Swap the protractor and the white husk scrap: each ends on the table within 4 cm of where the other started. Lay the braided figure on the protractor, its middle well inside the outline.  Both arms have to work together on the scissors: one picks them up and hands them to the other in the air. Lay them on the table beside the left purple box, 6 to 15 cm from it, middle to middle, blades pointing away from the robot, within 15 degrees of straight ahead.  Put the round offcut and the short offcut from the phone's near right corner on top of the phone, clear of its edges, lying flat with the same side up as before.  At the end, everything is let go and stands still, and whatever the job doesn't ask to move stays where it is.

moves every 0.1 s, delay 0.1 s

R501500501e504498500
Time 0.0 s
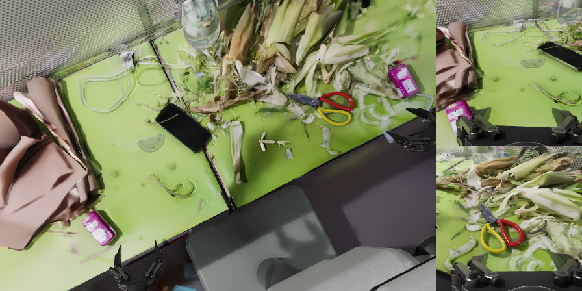C578 R617783330441558555566495575090e643761203 L444779247490560579599502511089e502738115

R504499503501498497500e514491501
R507499506502495494500e529481504
R509498509502492492500e542470508
R508499512501490491500e552459513
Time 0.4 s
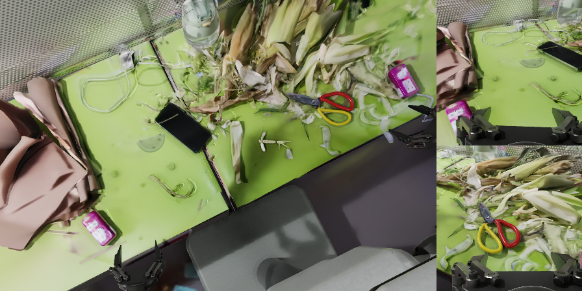C578 R619782333441560554561489579090e652754205 L444779247490560579599502511089e502738115

R504500515501488490500e557448520
R498503516501487490500e557440527
R491507516499486492500e554434536
R483512514497486493500e547431547
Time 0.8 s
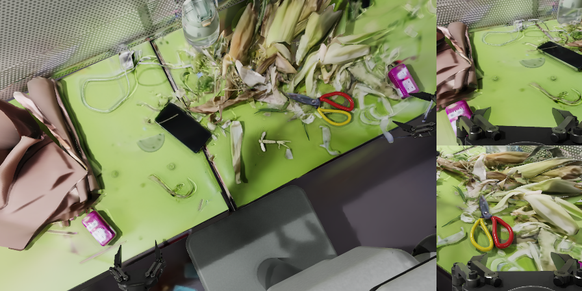C578 R618781340439564547546481587090e671734215 L444779247490560579599502511089e502738115

R476518513496487494500e538431556
R469525510495487496500e527435562
R466532506494489497500e516443567
R465536502493491498500e506452568
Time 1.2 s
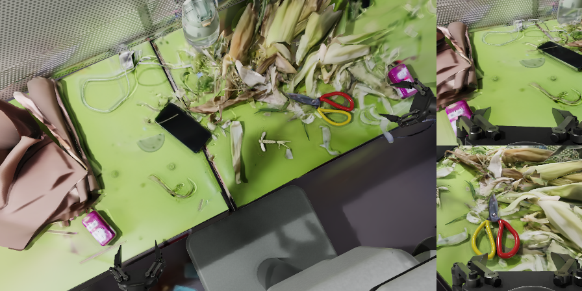C578 R607787346435568535532483593090e683711236 L444779247490560579599502511089e502738115

R465538497492492499500e498463565
R468538495493494499500e492473559
R473534494494496499500e490482549
R480528492495497499500e490489537
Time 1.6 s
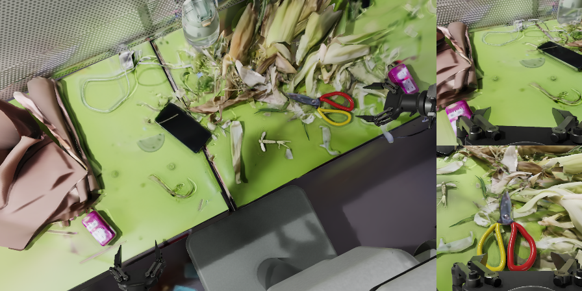C578 R595798347433569526526490596090e683699255 L444779247490560579599502511089e502738115

R488519494496498499500e493494523
R496510496e497498510
R500504499
hold
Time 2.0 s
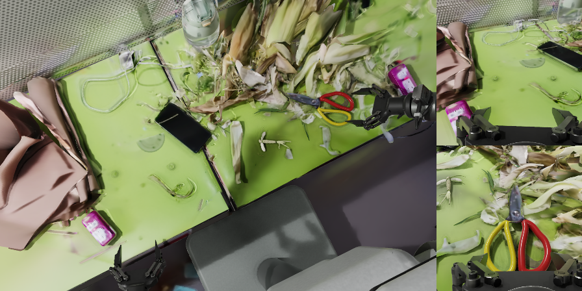C578 R591804345433571521524494597090e681696264 L444779247490560579599502511089e502738115

hold
hold
R498501501500500500460
R496502501501500500460
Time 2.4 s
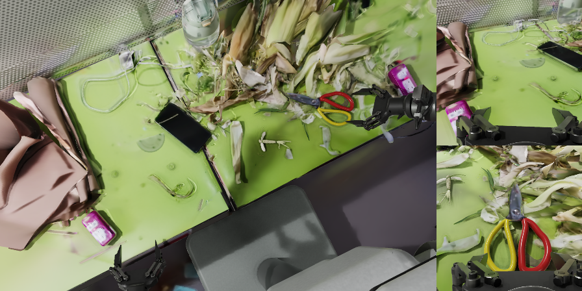C578 R591804345433571521524494597085e681696264 L444779247490560579599502511089e502738115

R495503501501500500464
R496504499500500500483
R496504499499500500494
R496504499
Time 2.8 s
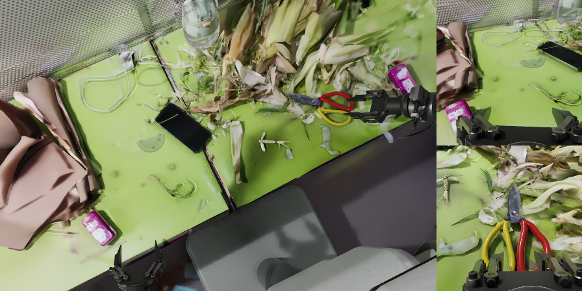C578 R590805346433571522524493597045e680696266 L444779247490560579599502511089e502738115

R496504500
R497505500
R497505500
R497505499
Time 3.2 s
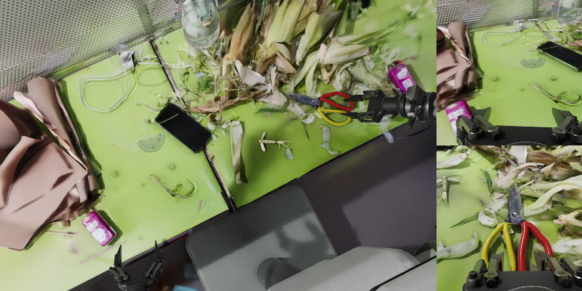C578 R588807346433571522524493597045e679696268 L444779247490560579599502511089e502738115

R496504499
R496504499
R496504499
R497505499
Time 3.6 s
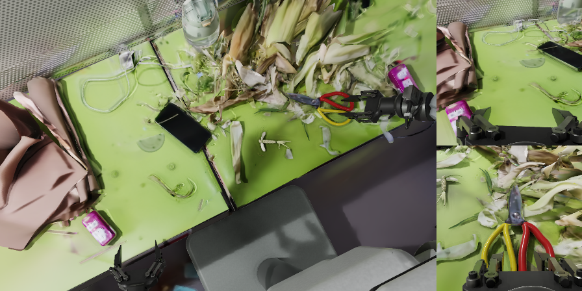C578 R586807346433571522524493597045e678696270 L444779247490560579599502511089e502738115

R497505500500501500500
R497505500
R496505498
R496505498
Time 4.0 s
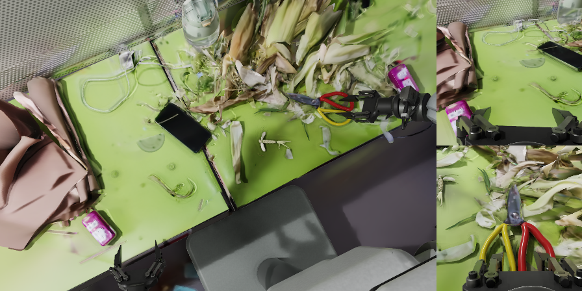C578 R585809347433571523525493596045e677695272 L444779247490560579599502511089e502738115

R496505499
R497505499
R498505499
R498505499
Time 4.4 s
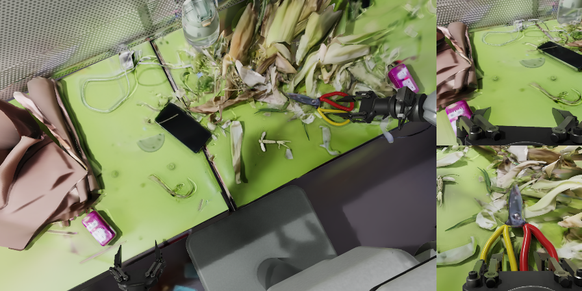C578 R584810347433571522525493597045e677695274 L444779247490560579599502511089e502738115

R498505500
R498506499
R499508498
R500500500500500500500
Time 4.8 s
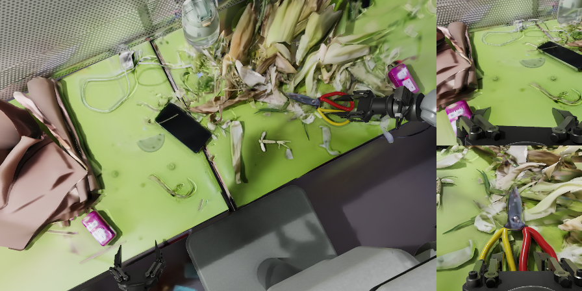C578 R582810348432570523525493596045e676695276 L444779247490560579599502511089e502738115

R500500500
hold
hold
hold
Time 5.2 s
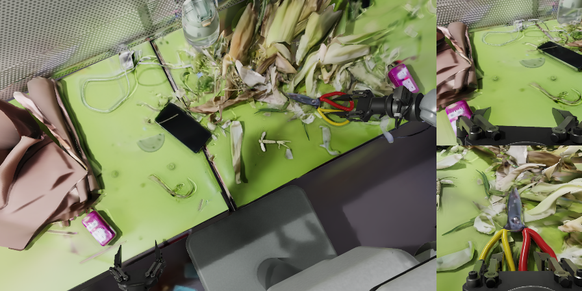C578 R582811348432570523525493596045e675695276 L444779247490560579599502511089e502738115

hold
R500500499500500500460
R500500500500500500460
R501500500500500500467
R501500500500500500468
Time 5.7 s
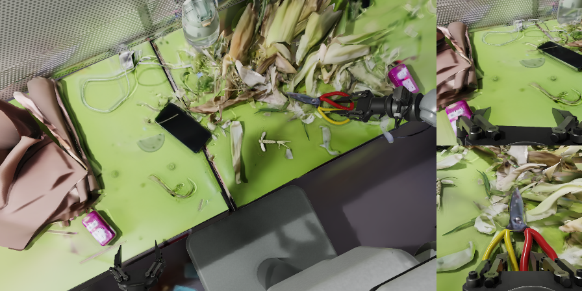C578 R581810348432570523525493597033e676695276 L444779247490560579599502511089e502738115

R501500500500500500468
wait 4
R500491500 L502500504499498499467
R500481500 L504500508498497499467
R494466500 L509498516497495498476e485508505
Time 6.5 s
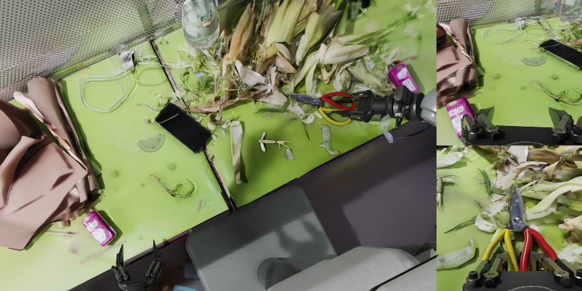C578 R583810347433571522525493597033e676695274 L444780248489561578599501513072e500738115

R489456500 L511499520496493497493e447479492
R472460492502502503490 L517498527495492496500
R458468484502504503490 L521504527491491494500
R444482472501503503490 L524504531490490493500e387484542
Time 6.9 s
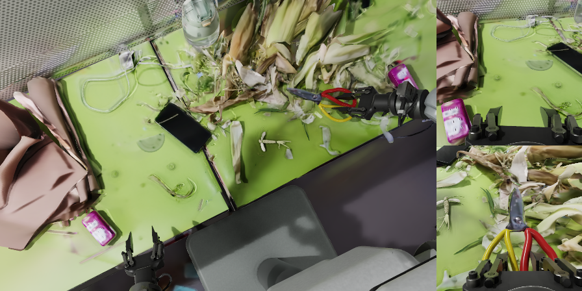C578 R577797345434571525528493596033e680696267 L447779256482566573597497526057e480733117

R438489470501503503490 L525503535489488494500e396509568
R436496463500502502490 L526503537488487494500e413532590
R436498461500502502490 L525502539487486494500e436551607
R436499460499502501490 L524501540487485494500e461562619
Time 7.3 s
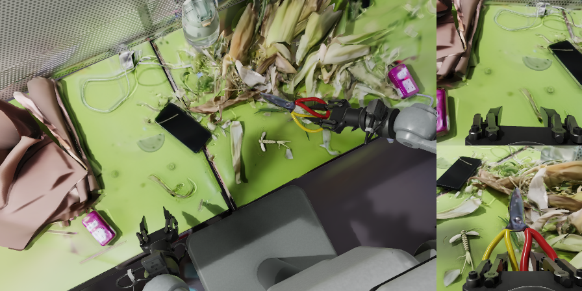C578 R552793335434568533537491592033e675695277 L455780269478577560589491544057e447736141

R436499459499501501490 L524499543487485494500e423490634
R435498458499500502490 L526498546488487493500e404420645
R435500457499501502490 L515501539485484496500e414384647
R434499458500501502490 L506504535482479496500e436367648
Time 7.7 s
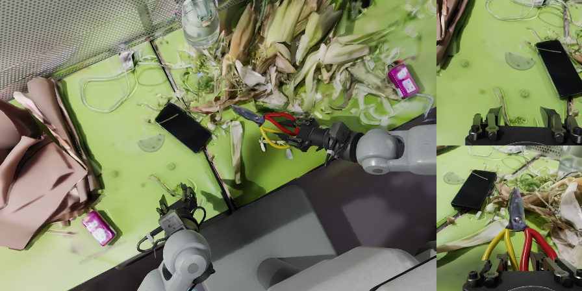C578 R530793324436567538544491589033e658695297 L469780285483583553584484552057e430737177

R433499456499500502490 L496504535479474498500e460373642
R434499456499500501490 L487502534479472500500e479382629
R434498457499501502490 L480497536481472503500e496396611
R436497459499501503490 L478493534486476504500e507420584
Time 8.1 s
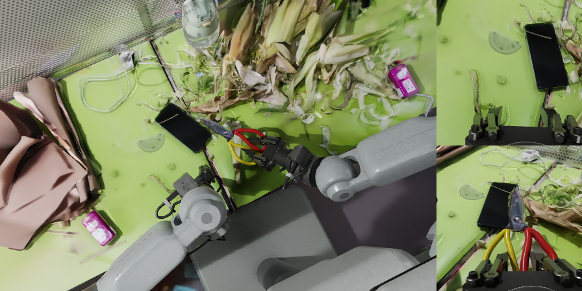C578 R507792312437566542549492587033e630702315 L477783294483594530570490571057e421715210

R440498461499501502490 L484491532492484504500e513454552
R450498467 L496498520496492500500
R458497472500500502490 L503501514497495498500
R473498482 L502500509498496499500
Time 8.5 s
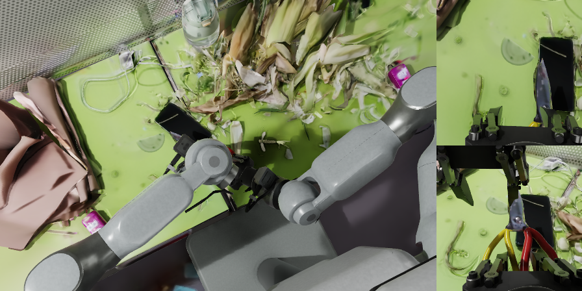C578 R488792302438564544552492585033e606711321 L474781304478596519558497582057e424699229

R481499485 L502500507499497499500e505489511
R491499493 L500500503e502489505
R496499496 L498499502
R499499498
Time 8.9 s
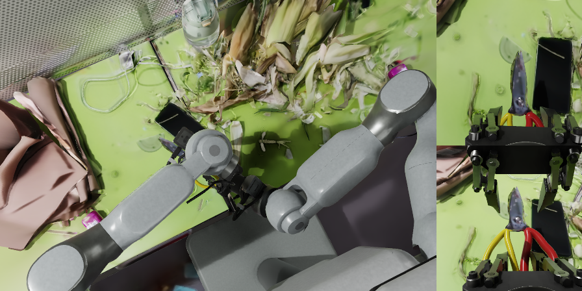C578 R484792299437564544551492586033e599713321 L475781305478596518556497583057e425697232

R500499498
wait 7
L497506502
L494512503
L493516502
L493517501
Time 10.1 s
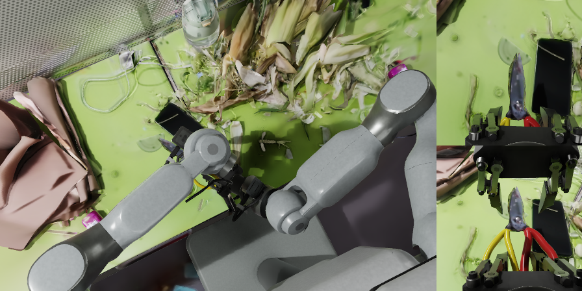C578 R484791298437564543551493585033e598713321 L473784307479596518556497583057e425698232

L494516502
L494516501
L496512501
L498509500e501499503
